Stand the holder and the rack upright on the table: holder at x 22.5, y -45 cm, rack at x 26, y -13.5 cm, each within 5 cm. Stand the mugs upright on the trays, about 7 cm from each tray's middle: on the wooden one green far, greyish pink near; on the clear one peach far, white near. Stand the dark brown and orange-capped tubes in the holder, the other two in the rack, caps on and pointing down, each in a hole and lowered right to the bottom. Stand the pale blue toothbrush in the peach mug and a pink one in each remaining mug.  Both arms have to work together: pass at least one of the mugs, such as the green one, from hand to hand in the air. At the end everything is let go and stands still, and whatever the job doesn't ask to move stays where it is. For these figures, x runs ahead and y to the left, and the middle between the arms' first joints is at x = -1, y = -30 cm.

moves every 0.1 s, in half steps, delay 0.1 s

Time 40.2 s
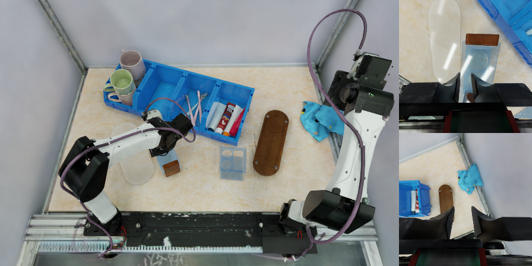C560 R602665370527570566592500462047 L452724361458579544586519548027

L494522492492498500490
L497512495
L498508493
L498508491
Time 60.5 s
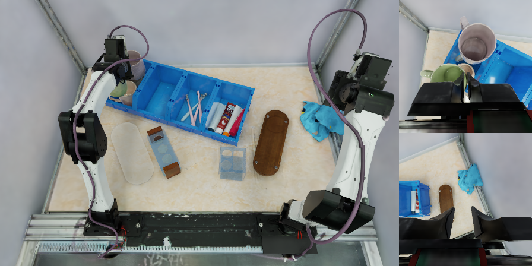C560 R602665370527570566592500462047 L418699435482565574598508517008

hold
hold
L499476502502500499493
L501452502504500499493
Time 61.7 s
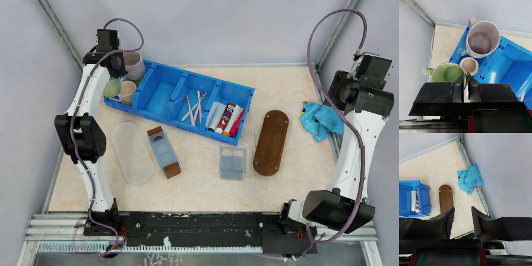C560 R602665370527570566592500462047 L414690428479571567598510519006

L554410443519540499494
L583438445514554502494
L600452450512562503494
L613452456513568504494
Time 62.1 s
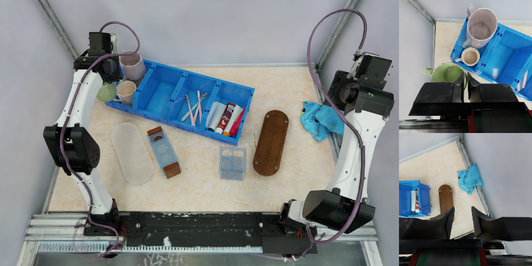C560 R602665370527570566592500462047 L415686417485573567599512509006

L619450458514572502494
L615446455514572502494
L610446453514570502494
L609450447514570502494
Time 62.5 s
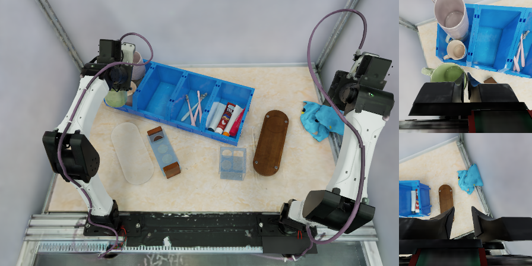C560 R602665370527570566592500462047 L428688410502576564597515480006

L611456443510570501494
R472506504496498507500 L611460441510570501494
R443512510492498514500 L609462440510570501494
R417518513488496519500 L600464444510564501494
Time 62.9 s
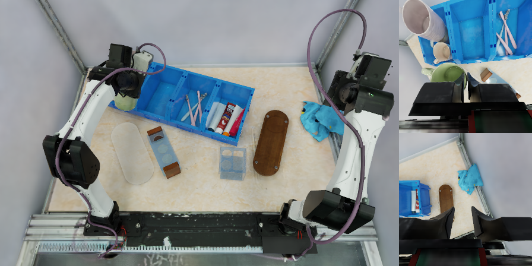C560 R601665371526570566593501463047 L440689402516580559587517453006

R407522512485500523500 L590462447511558499494
R412522508483504524500 L582458453513552498494
R444514500486508519500 L564456467514540494494
R446514501486510519500 L565458465514540494494
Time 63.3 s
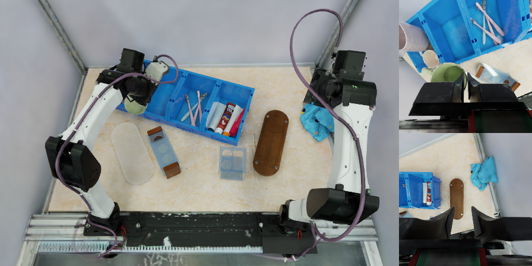C560 R585668374514576563595509469047 L450691396525583551573519434006

R440516499484508518500 L567458463514542494494
R422516504484506520500 L575460457514546494494
R437514502487504517500 L569458462515538492494
R439516501485508516500 L569458462515540492494
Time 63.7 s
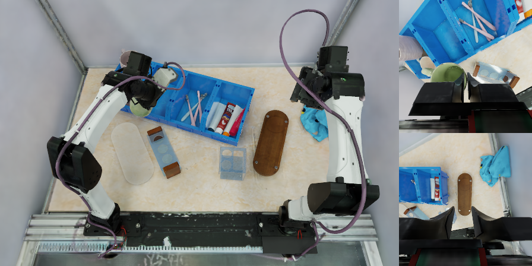C560 R575670376506581558594515469047 L455692392529584546562520424006

R437516502484508518500 L568460461515540492494
R419516506483506522500 L573462457514544494494
R434514504487504517500 L565460463515538492494
R435516502486504519500 L566460459513538491494
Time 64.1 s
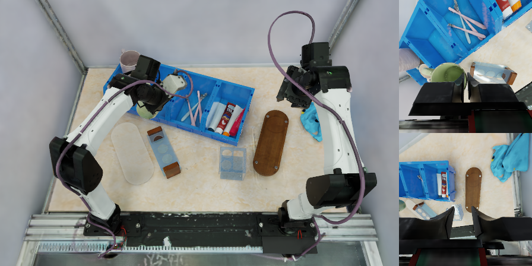C560 R564673378499584553593521469047 L462693388532585541550522416006

R430512503486504521500 L566462459515540492494
R415514506483502524500 L572464454514544494494
R430512503486502519500 L564462460513538491494
R430516503484502520500 L564462460513538491494
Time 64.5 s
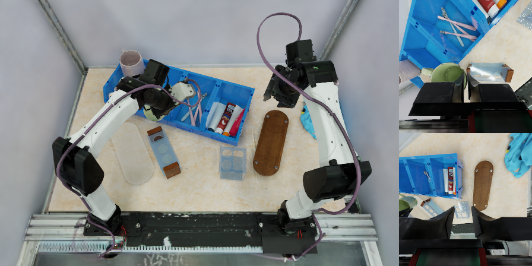C560 R554675379492587549591527468047 L468694383534587536536523410006

R429514500484504520500 L564464460513538491494
R413514506483502524500 L571468456512544493494
R429514502484502518500 L563466462511536491494
R429514502484502520500 L564470460511538491494
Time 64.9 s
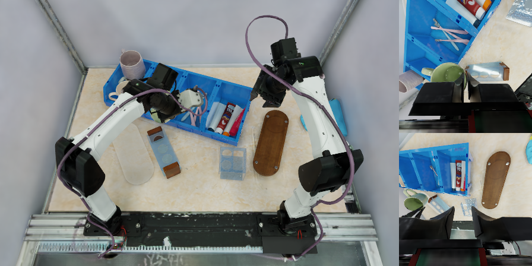C560 R543677381484588544589533468047 L474695379536588532522525406006

R428512504484502520500 L564472460510538493494
R413510506483500524500 L573476457510544493494
R429510502486500519500 L565476463509536492494
R427512501484500520500 L565478463509538492494
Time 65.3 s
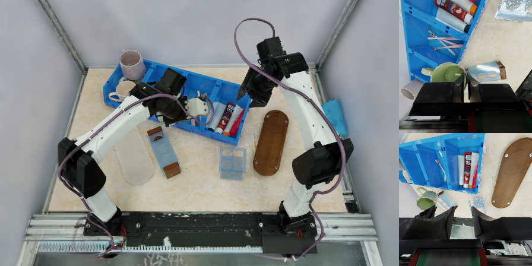C560 R532680383475589538586538466047 L479695374538588527507527404006

R426510505486502521500 L566480465506538493494
R416510511485500523500 L571482463506540493494
R427510508486500519500 L568482468504536493494
R435508508488500519500 L567476472507532490494
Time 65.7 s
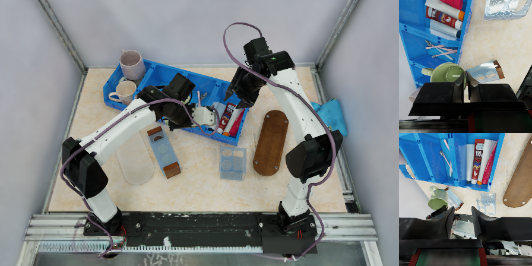C560 R521682384468589531583543465047 L484697369537590522493526404006

R445502509491502518500 L561470476508530488494
R450498508493502517500 L559468478508528488494
R450498508494500515500 L558468479506526487494
R457500506494500513500 L553470482506522487494
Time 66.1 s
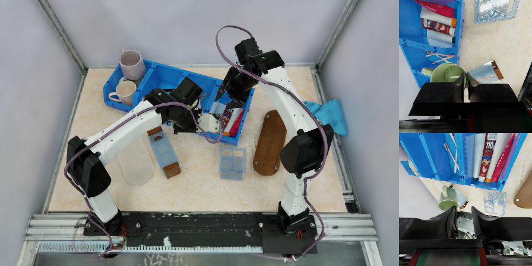C560 R514684385462588527581546463047 L488698366537591518482526405006

R465498506495502511500 L549472483504520487494
R469498506495502509500 L545470482504518487494
R472498504495502509500 L547470482504518485494
R472498504495500509500 L547468482504518485494
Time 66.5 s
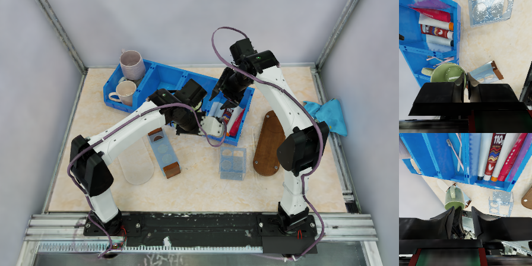C560 R510685386458587526579549462047 L490698365536592516477526406006

R472500504495500509500 L548468485504518485494
R476500503496500507500 L546468486504516485494
R481498501496500505500 L543468488504514485494
R487496500 L539468488503512484494
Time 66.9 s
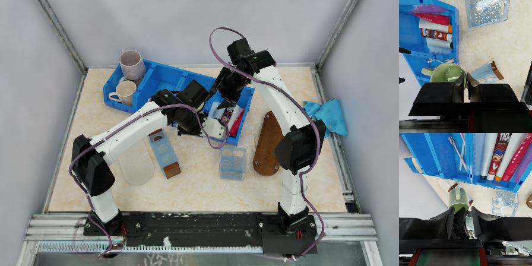C560 R507685386456587524578550462047 L491698364536592515474526407006

R489494501 L536468490503510482494
R492496500 L536468490503510482494
R492498498 L536468490503510482494
R493500496 L536470492505510483494
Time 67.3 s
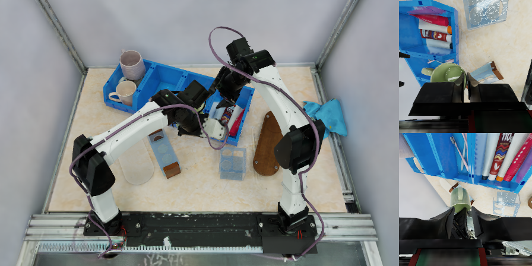C560 R506685387456586525577551462047 L492698364536592514473525407006

R495500496 L530472496504508485494
L521476500506504487494
L509480505505500491494
R503502497 L503484505504498495494
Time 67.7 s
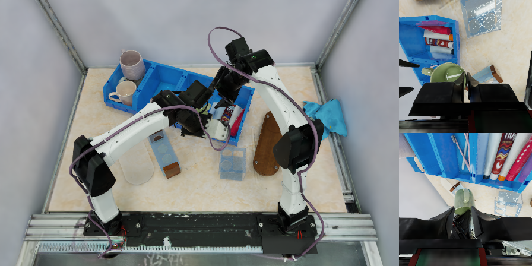C560 R505685387455586524577551462047 L496697363542590513470527408006

R503502497 L499486502
R503502497 L496488501
L496490501
L496492501
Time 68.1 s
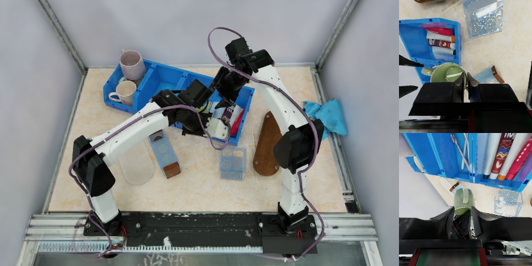C560 R506685386455586524577551461047 L497696363543589514471529409006

L496498501
L496502501
L496504499
L496504499
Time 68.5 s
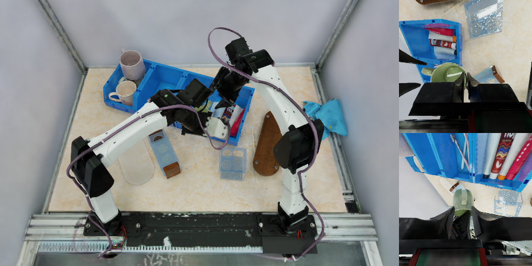C560 R506685386455586523577551461047 L497694363544589515471530409006

L498504499
L496504499
L499504498
L499504498
L496504499
L496504499
R495516503501504502500 L496504499
R488530507501510504500 L498504499
R482540511501510504500 L498504499
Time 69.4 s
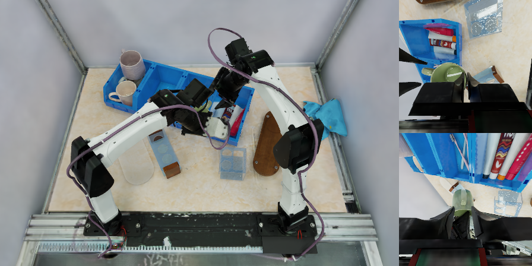C560 R506687386455587522577550460047 L497694363544589515471529409006

R476522518508510507500 L498504499
R475498522514506508500
R479496523515506506500
R484494520513504504500
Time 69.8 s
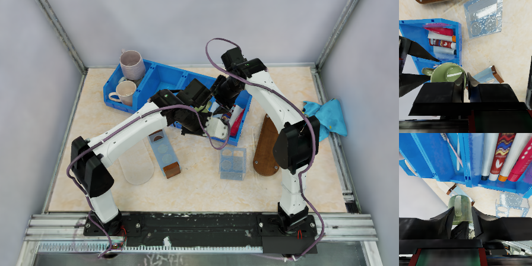C560 R503695386455587521575549456047 L496694363544589515471529409006

R486496519512504503500
R487500515510502503500
R490500512508502502500
R490504512506502500500
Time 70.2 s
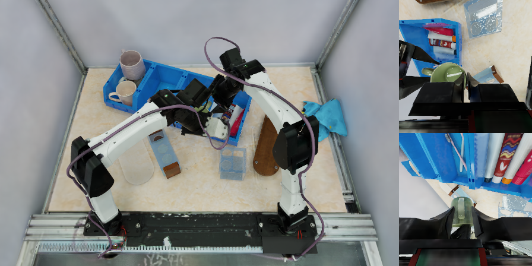C560 R501695388454586523574551457047 L496694363544589515471529409006

R488508511506502500500
R488508511506502500500
R491508510
R495508511
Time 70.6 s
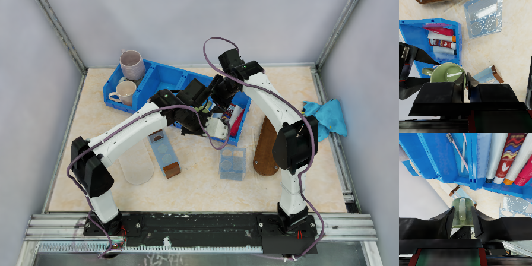C560 R500696388453585524574552458047 L496694363544589515471529409006

R497506510
R497506510
R498506508502504499460
R498504508502504499460
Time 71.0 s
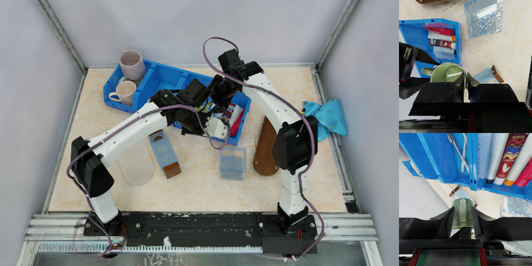C560 R500696389453585524574553458040 L496694363544589515471529409006

R498502506502502501467
R499502504502502501489
R499502502500502500489
R501500502501500498489
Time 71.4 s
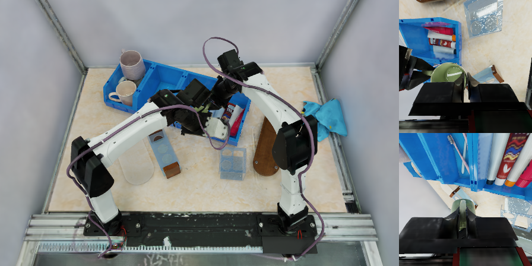C560 R500697389453585525573553457013 L496695363543589515471529409006

R503498503
R503498503
R501498504
R501498502
R501498502
R501498502
R501498502
hold
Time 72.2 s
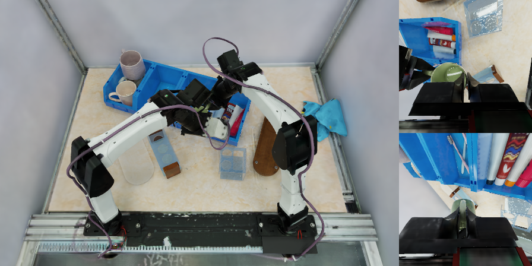C560 R500697389454585525574552457013 L496695363543589515471529409006

hold
hold
hold
L500500500500502500518
L501500498500502500518
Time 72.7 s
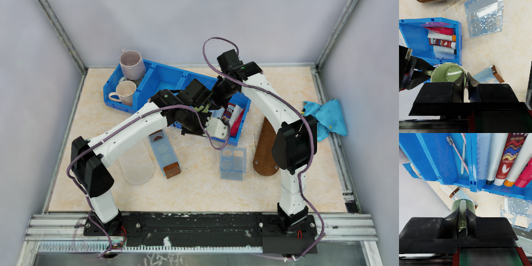C560 R500697389455585525574552457013 L496695363543589515471529409006

L501500498500500500516
R493488496500498506490 L495504494
R491478495502500509490 L493506494
R491478495502500509490 L492506493
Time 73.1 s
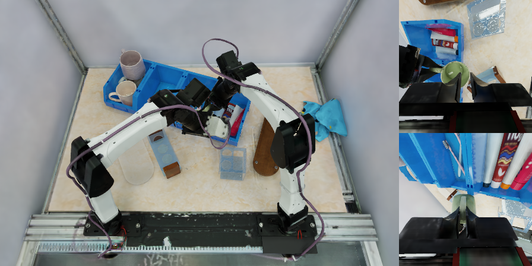C560 R501699390458587526576549457013 L497694364545588517472531409023

R493478496502500509490 L493508494
R493478496502498509490 L501488484
R493480496502500509490 L510466474
R493480496502500507490 L502452492
R496482499503500505490 L495444517
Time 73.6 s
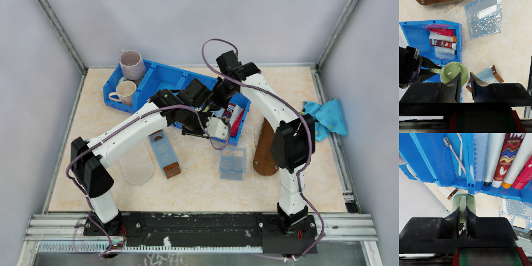C560 R500699389457587525575550457013 L498691362545588516471531410023

R498484499 L469470549494486498500
R500490500 L451500567487478496500
R500494500 L453524561484478497500
R523498492496510499490 L459522563484476491505
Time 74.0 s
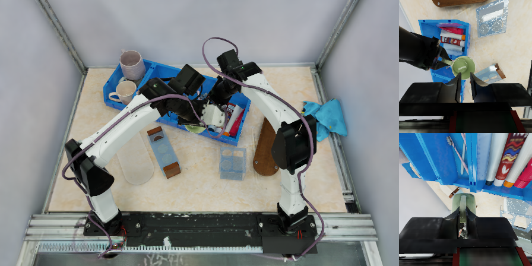C560 R500697389455585526574552458013 L493682368547586521478534409023

R544500484492518498490 L467514561484474485505
R552502480488520497490 L473512557484476483500
R571500477487526494490 L470508568485470479500
R582504476484532491490 L474506574488470478500
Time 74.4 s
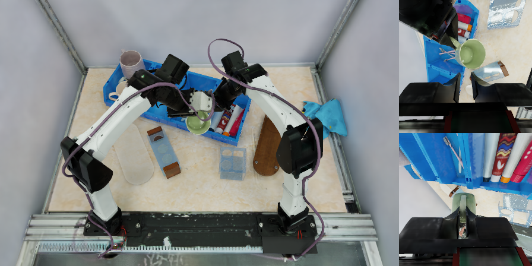C560 R504695387455585527571552453013 L485683376548585523492530405027

R587514467481532488490 L479504571490472476500
R592516462477534487490 L478502577490470476505
R597518462475536484490 L475500578489470474505
R594522463475534484490 L478500577491472474500
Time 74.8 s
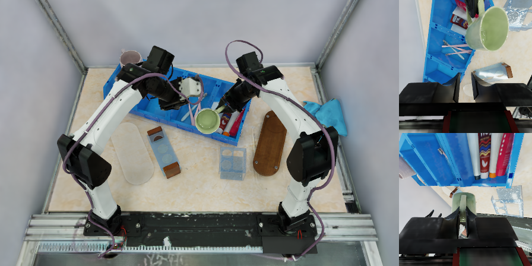C560 R514692383459587529563550441013 L478682385551581528509527404030

R599524460473534484490 L474500580491470474500
R600526456472536483490 L473502579491470474500
R594528457472534483490 L476500576491470474500
R598528451470534483490 L472502581493470473505
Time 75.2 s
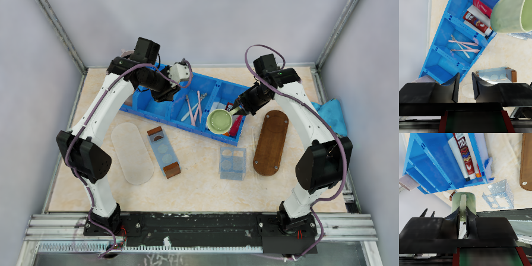C560 R527690379466589529553544428013 L471681395553577534527523406031

R598526450467534484490 L470504583493468473505
R594528450467532484490 L473504579495472474500
R597528447467534484490 L469506585498470472500
R598528443465532484490 L466508586500470473500
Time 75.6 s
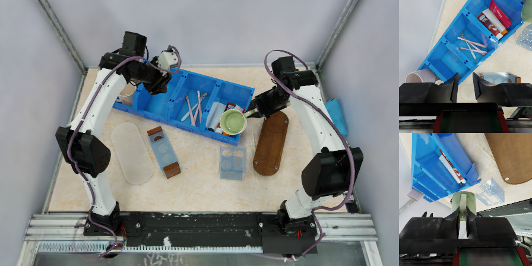C560 R540689376472592528541537417013 L464681404554573541543517411036

R592528443465530485490 L469506585502470473500
R597532447465532485490 L465512590504468472500
R596536449462532487490 L462516593504468472500
R585538452464528487490 L468518587505472474500
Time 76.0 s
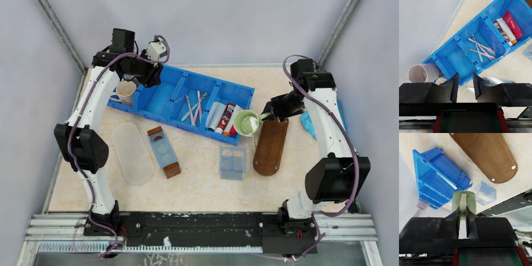C560 R553689372479594525527530409013 L457680414554567551558514420036

R583546464463528491490 L462530589503470474500
R580556476462526493490 L459538590503468474500
R570558481464522496490 L463536583503470476500
R567574499463522498490 L460534586503470476500
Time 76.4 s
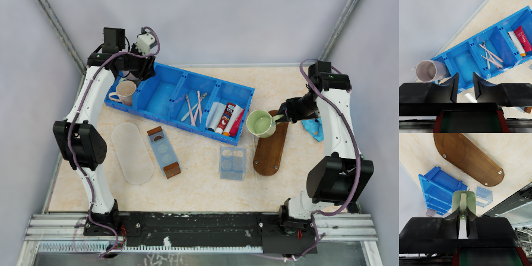C560 R565690370484596522513524404013 L450681424552560561571511430036

R563584512463520499490 L458532586505470476500
R562588522465518500490 L456532587507468477500
R565588536468518501490 L449532589507466477500
R562580543475518501490 L447532589507466477500
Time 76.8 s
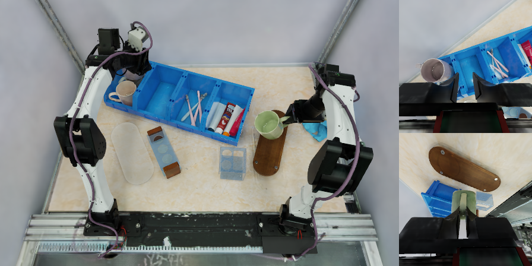C560 R573698374484598514502514401013 L445682433549553569580505440036

R560574545477518500490 L446534586506466479500
R546562528479514500490 L456530573504472485500
R538560519479512502490 L460522565506474485500
R534556512479510502490 L464512560508476488500
